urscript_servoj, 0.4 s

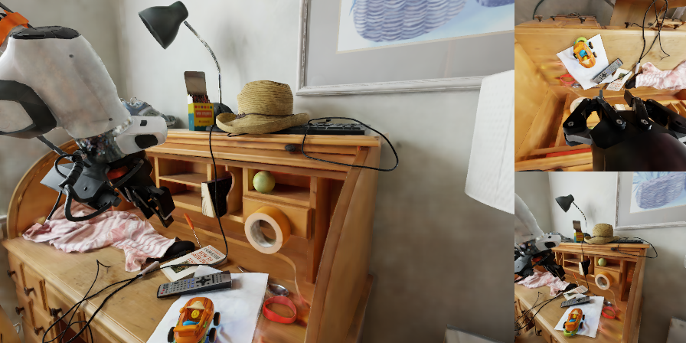R joints 4 -11 -30 -144 34 153 -61, 494 -197 260, 46 15 -88, -13 99 11, 55. Camera 236 -662 454, 77 61 -20, 62 -78 0
servoj([0.0670, -0.1866, -0.5193, -2.5145, 0.5873, 2.6643, -1.0583])
rq_move(97)

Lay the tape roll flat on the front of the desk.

servoj([0.1616, 0.0227, -0.6699, -2.3553, 1.1905, 2.6260, -1.7471])
rq_move(98)
